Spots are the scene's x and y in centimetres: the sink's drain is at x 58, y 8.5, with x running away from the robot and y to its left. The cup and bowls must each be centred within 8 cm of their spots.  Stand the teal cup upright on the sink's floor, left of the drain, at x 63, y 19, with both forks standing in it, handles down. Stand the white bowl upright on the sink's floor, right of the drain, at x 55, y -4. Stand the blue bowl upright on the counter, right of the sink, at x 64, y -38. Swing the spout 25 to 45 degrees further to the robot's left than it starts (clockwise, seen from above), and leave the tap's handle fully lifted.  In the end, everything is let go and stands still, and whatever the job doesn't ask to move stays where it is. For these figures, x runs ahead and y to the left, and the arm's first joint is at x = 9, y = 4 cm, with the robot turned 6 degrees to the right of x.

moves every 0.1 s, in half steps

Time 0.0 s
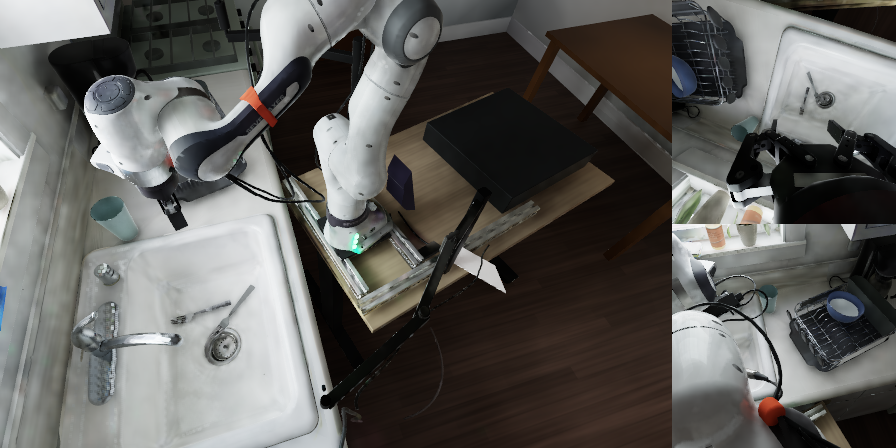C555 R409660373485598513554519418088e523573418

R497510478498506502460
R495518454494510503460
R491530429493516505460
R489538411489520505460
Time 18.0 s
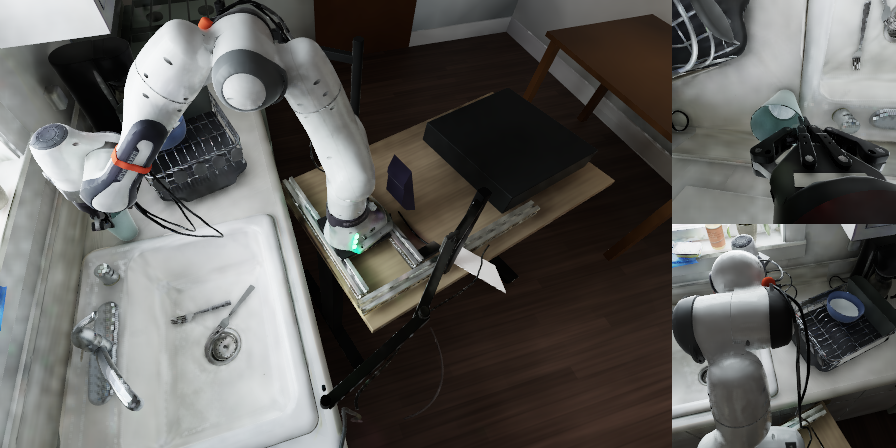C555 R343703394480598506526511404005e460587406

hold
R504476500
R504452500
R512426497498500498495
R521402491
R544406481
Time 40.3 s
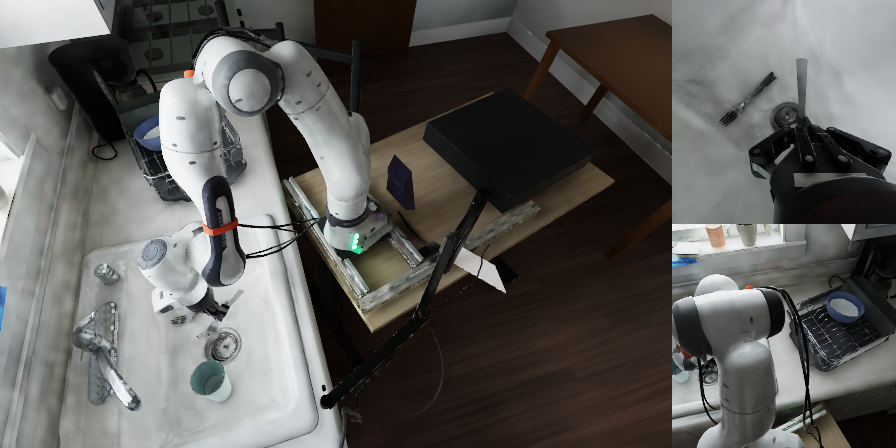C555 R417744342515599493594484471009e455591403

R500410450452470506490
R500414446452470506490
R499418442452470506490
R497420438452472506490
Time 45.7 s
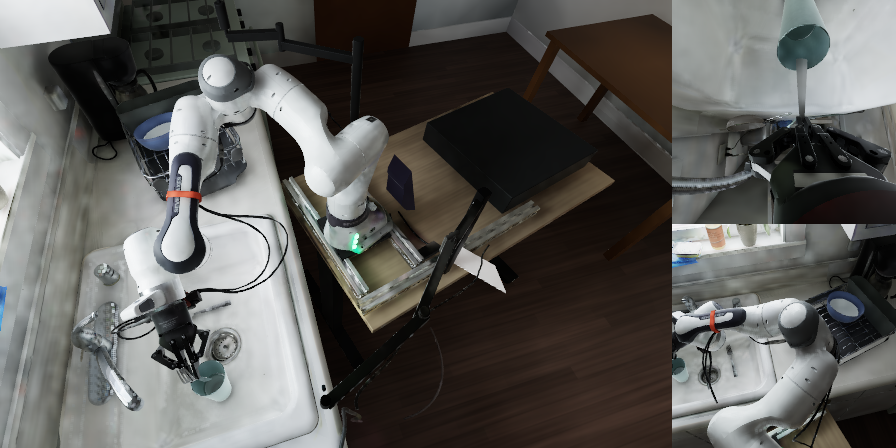C555 R421713295538550422590499543009e435632444

R497602494
R494602487
R492574481
R491568479494502499490
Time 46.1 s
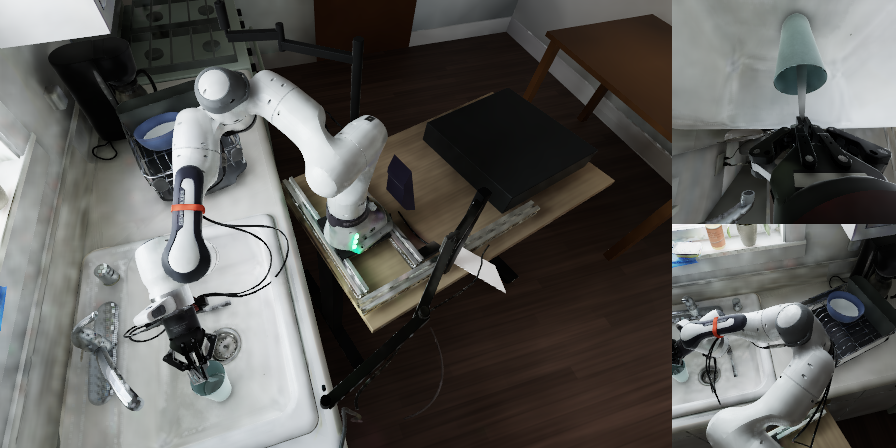C555 R421727297538551423590498543009e433638442

R493562479
R494564481
R496556480
R496550482
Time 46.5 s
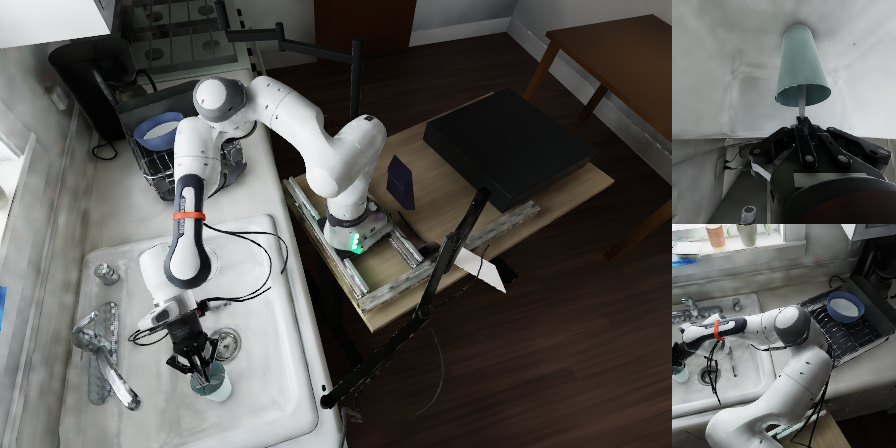C555 R421733297538551423590498543009e432643441

R498546482
R498542482
R498540484
R500540484
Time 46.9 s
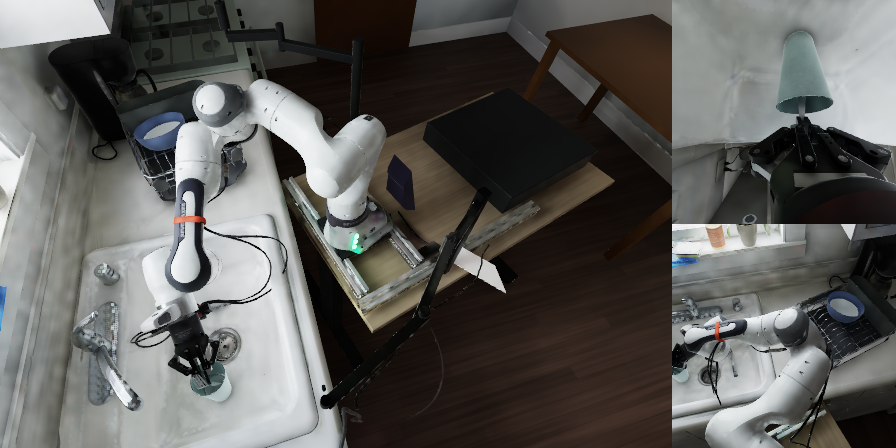C555 R420737297538550422590498543009e431646440

R500540484
R500540484
R502536484
R502530484
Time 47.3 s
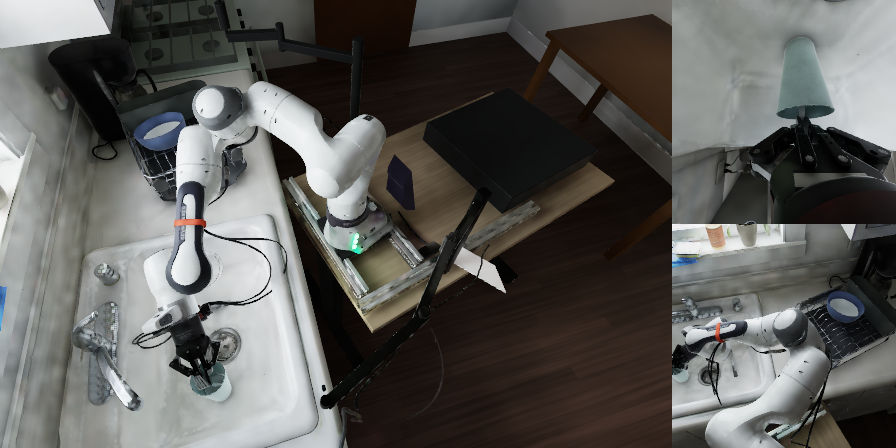C555 R420740297538550422590499543009e431648440

R502524484
R502522484
R502520484
R502518486
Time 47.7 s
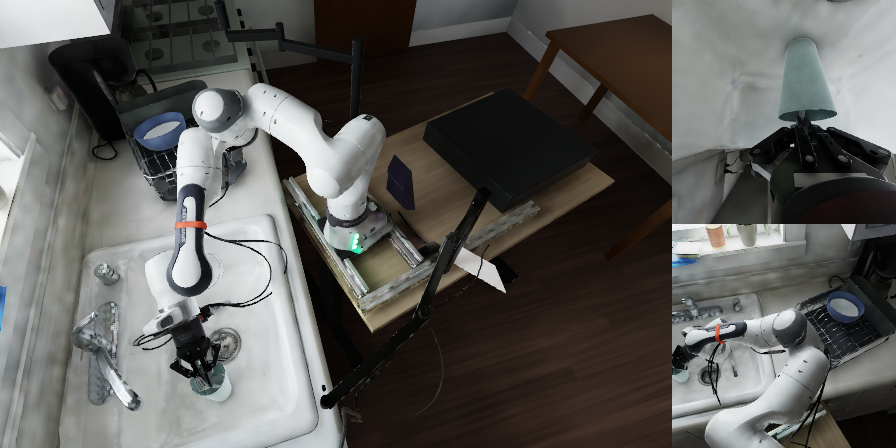C555 R420741296537550422591499543009e431649439

R503514490
R501506494
hold
R498498502
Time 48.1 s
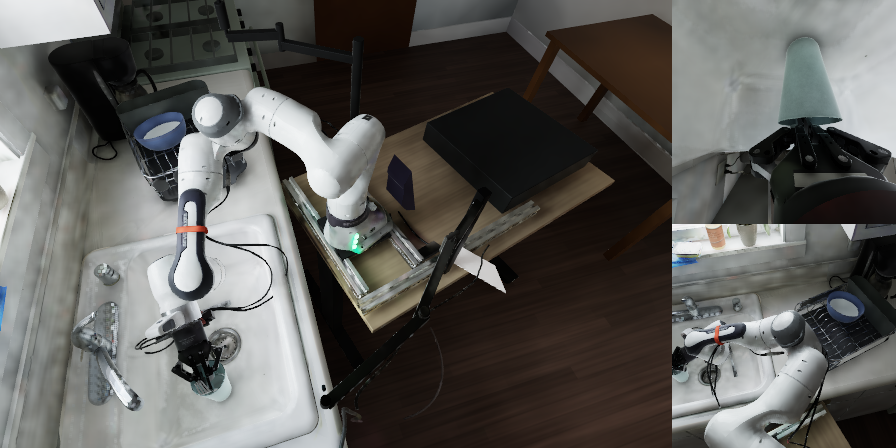C555 R420743295537549421591499542009e430652438

R498496504
R500496504
R500496504
R500496504
R500496504
R500496504
R500496504
R500496504
R502496504
R502496504
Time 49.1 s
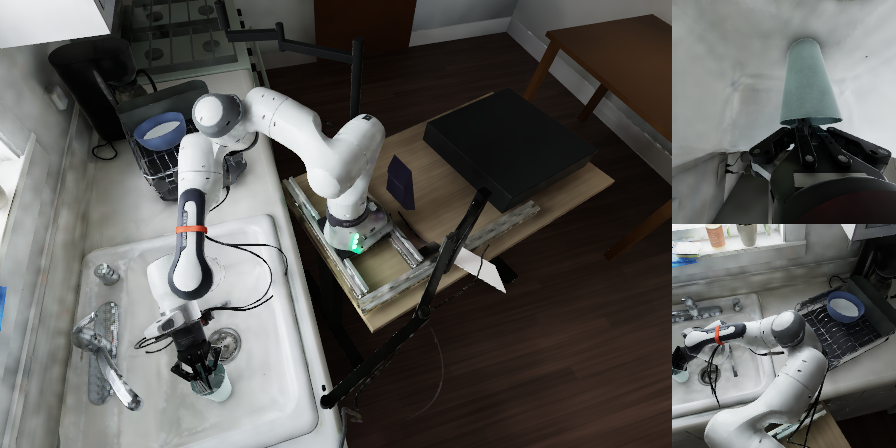C555 R420743295537549421591499542009e430652438

R504496503
R504496502
R504496502
R504498502
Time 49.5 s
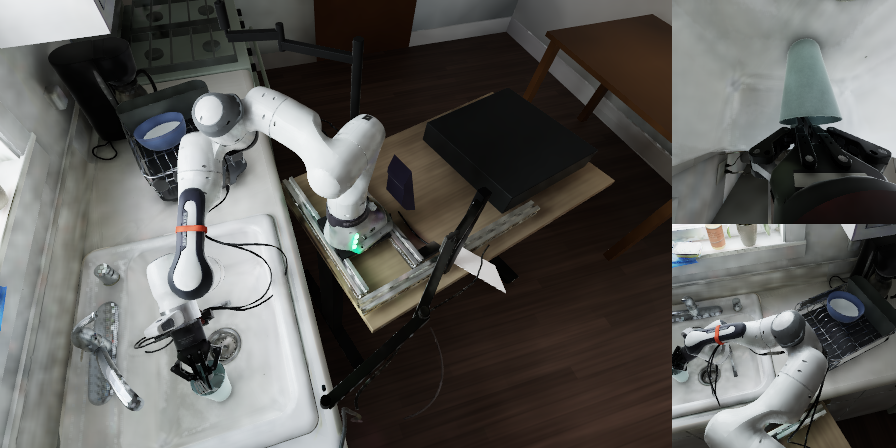C555 R420743295537549421591500542009e430651438

R504498502
hold
R502500502500500500519
R500500500500500500519
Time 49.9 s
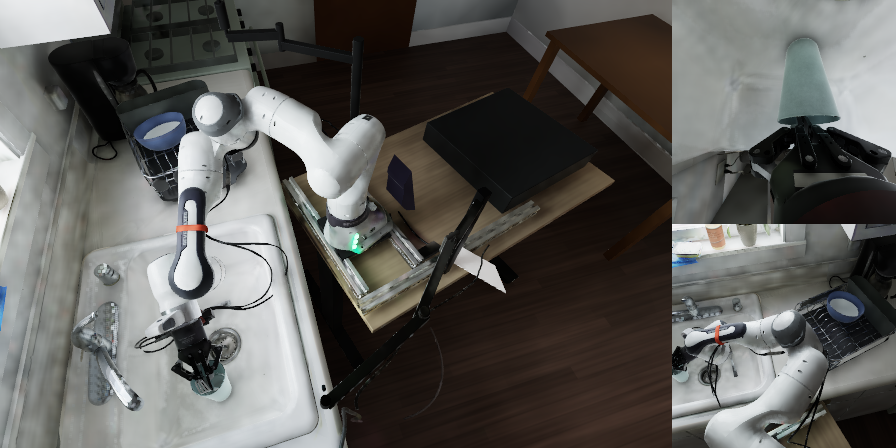C555 R420743295537549421591499542014e430651439

R498500500500500500519
R498500500500500500510
hold
hold
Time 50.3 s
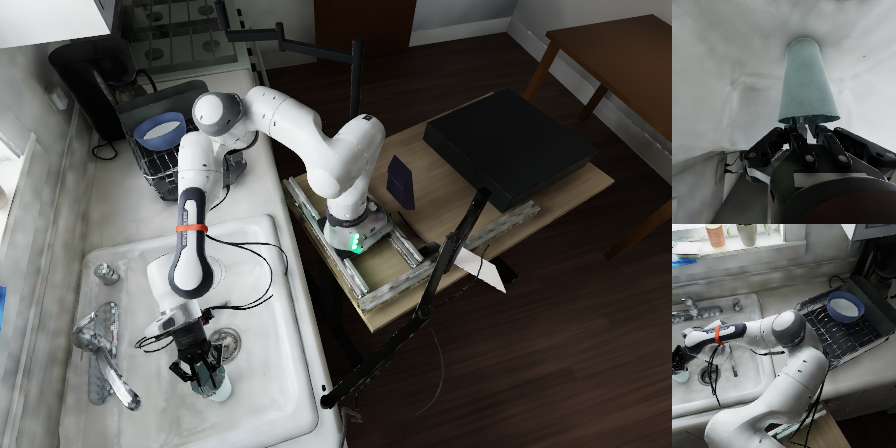C555 R420742295537549421591500542028e431651439

hold
R492486515
R485470530
R476456551504504498507
R472450568510506497507
R471464576519516492507
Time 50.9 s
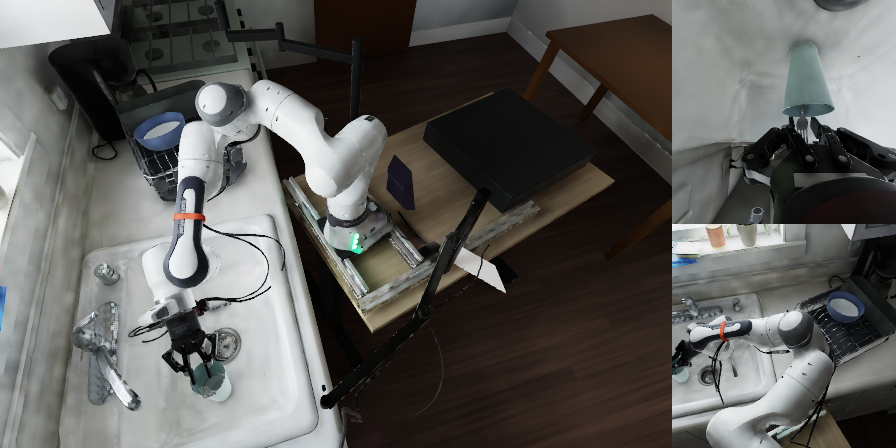C555 R415737301535550421592499540036e433647444

R473478578529526488500
R477492573535532486500
R474498568539536485500
R472504566541540485500
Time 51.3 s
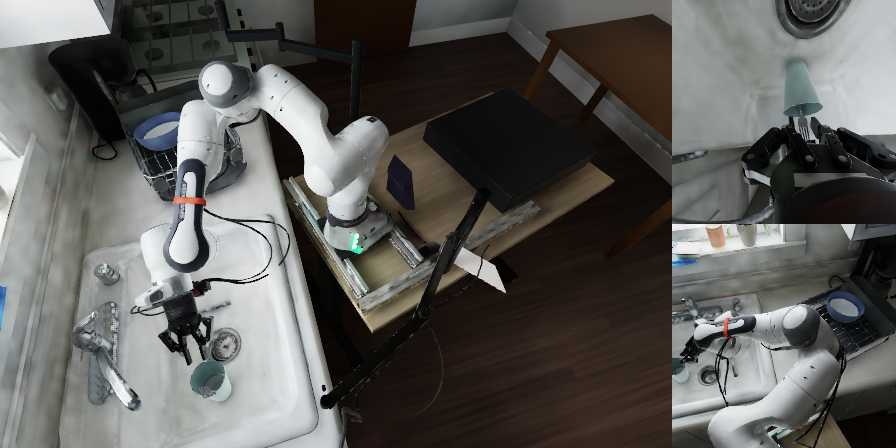C555 R411735311528558423596488526036e436634447

R470510568541540487500
R466514569543542489500
R464514569543542489500
R464514567543542489500
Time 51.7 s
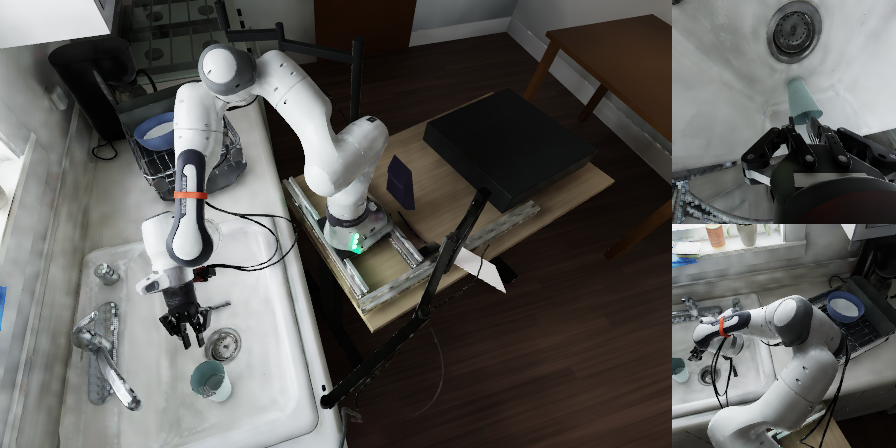C555 R407736321519569430597477504036e440621443

R461510565543540489500
R461512563543540491500
R459512563543542491500
R459514559543542491500
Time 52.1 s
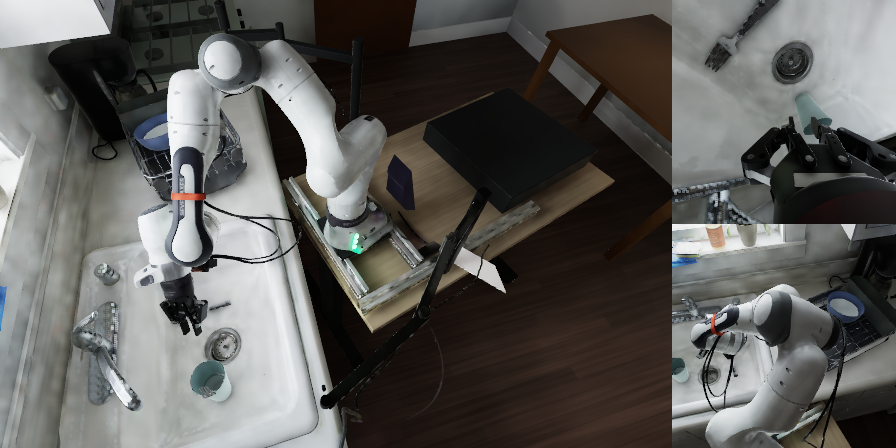C555 R403738330513580442594471482036e443608434

R460514557541542491500
R462516553541542491500
R462518551539542491500
R463522545539542491500
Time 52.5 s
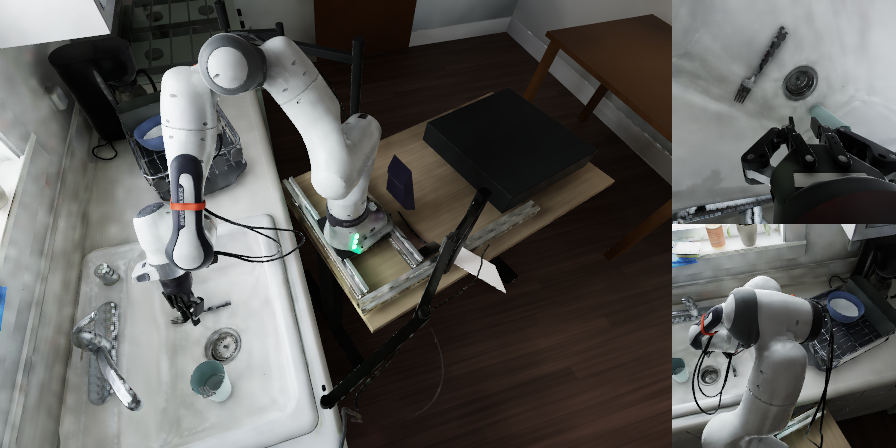C555 R399742340508590457587472458036e447599421

R463524541537542490500
R466528534537540488500
R468532532535540486500
R471538528535540486500
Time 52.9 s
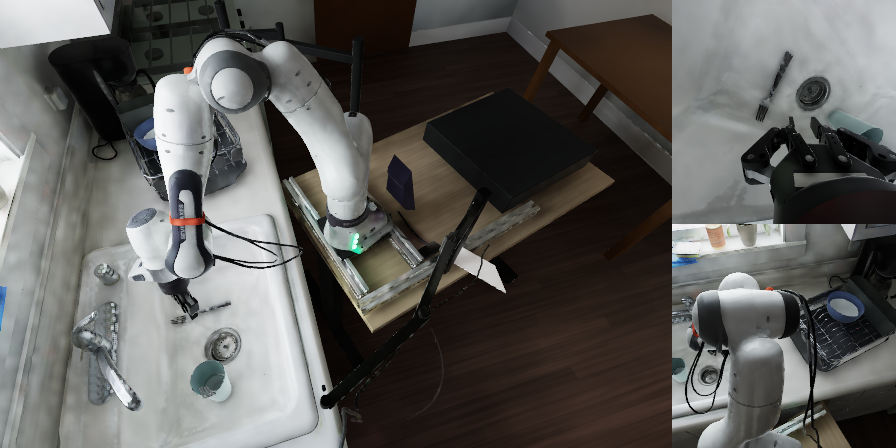C555 R395746347506596473575477437036e449596408

R473546527535540486500
R477554525537538486500
R479560525537538486500
R481552512525528489500
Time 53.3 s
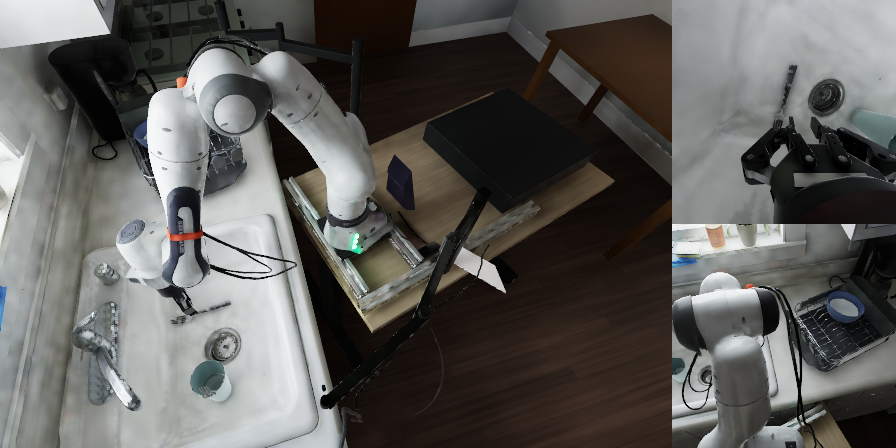C555 R393751352508599488560485421036e449597397

R483558508523524489500
R485560510521522489500
R485562512523522489500
R489554505519516492500
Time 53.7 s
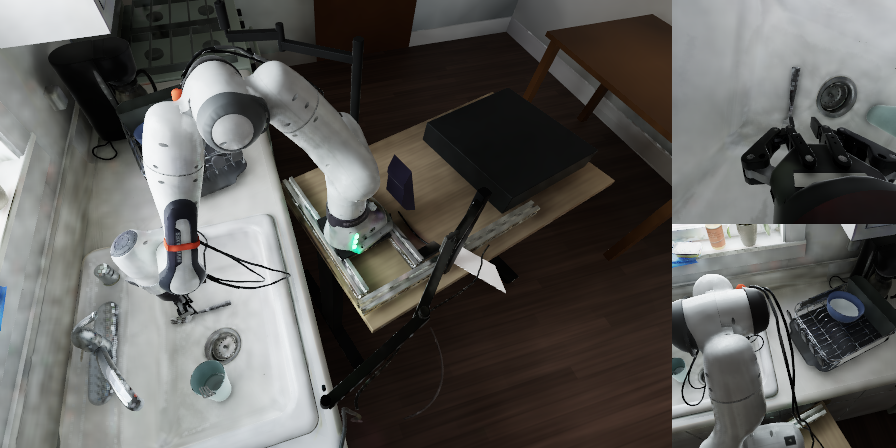C555 R391756354511599496549491414036e448601392

R490550501517514492500
R492546501515512492500
R492544503513510492500
R490544503513510494500
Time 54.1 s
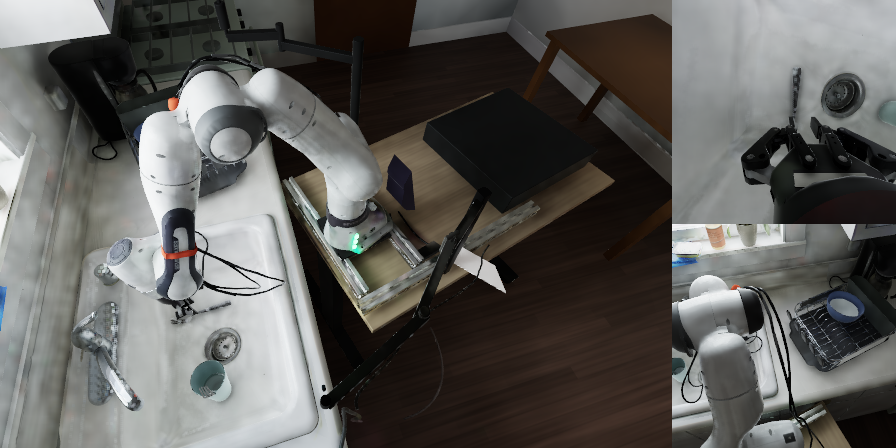C555 R391759355514599500543494410036e446604389

R492546503513510494500
R492544503513510494500
R496540500511506495500
R496534498509502495500
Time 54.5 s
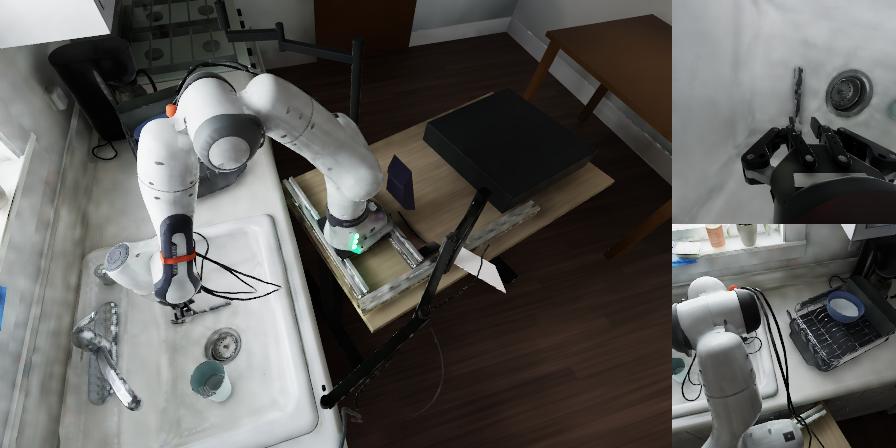C555 R390761356515599503539497408036e445606387

R498528496508500497500
R498526496506500497500
R500524498506500497500
R500524498506500497500
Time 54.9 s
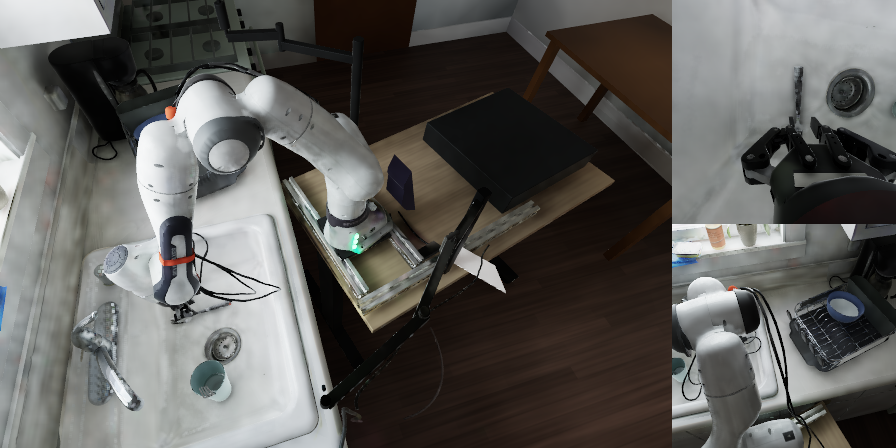C555 R390762356516599505539498408036e445607386

R500524498
R500518496
R500510498
hold
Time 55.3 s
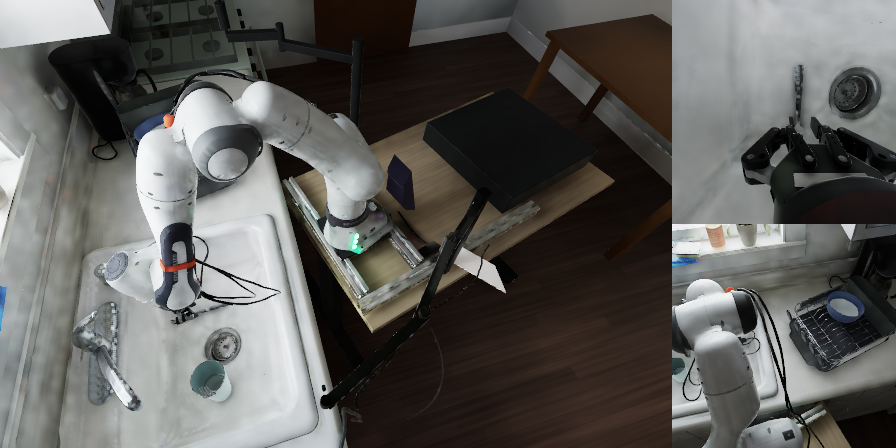C555 R390765356517598507539500408036e444610384

R498496502
R500494502
R502494502
R502494502
R504494502
R504494502
R504494502
R504494502
R504496502
R504496502
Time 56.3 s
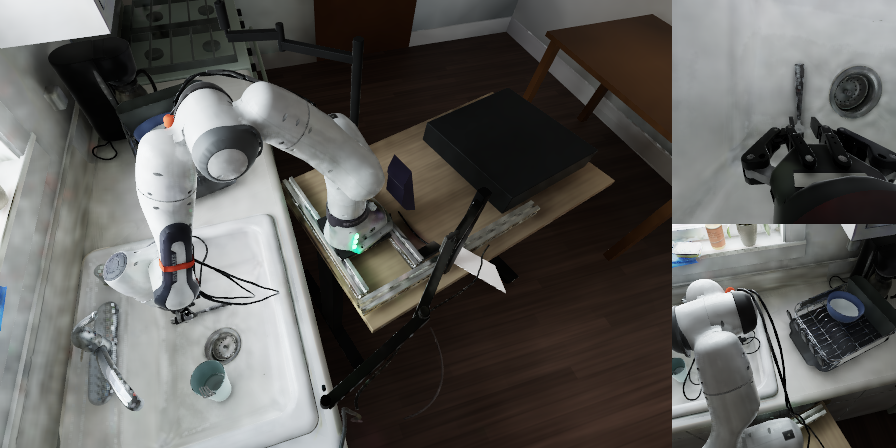C555 R389765356516598507539500408036e444610384

R504496502
R504498502
R504498502
hold
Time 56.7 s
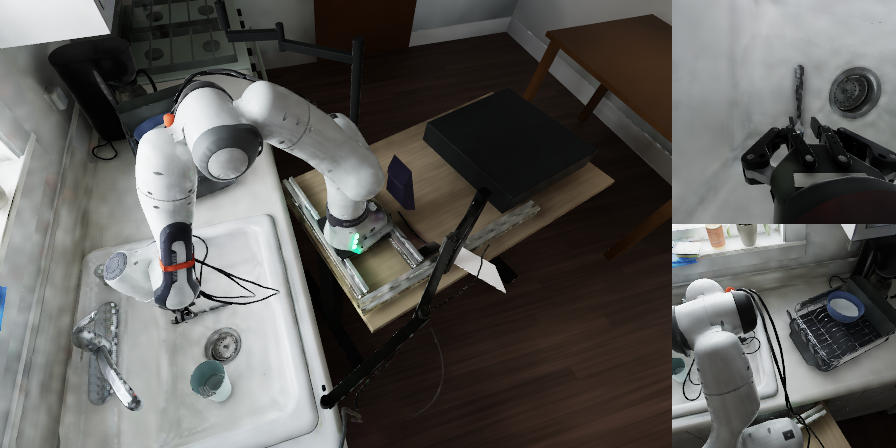C555 R389764356516598507539500408036e444609384

hold
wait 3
R502516498
R504526500
R504536500
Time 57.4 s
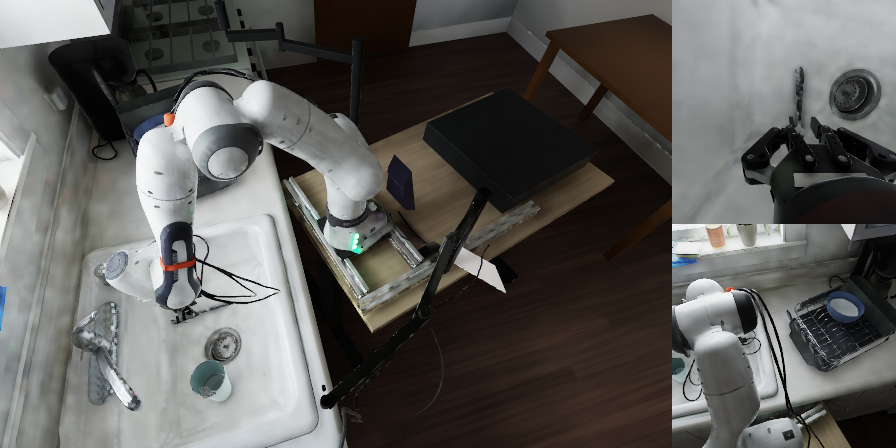C555 R390765357517598507539500408036e444609385

R502534498
R498538496498498502500
R493538495
R493538495
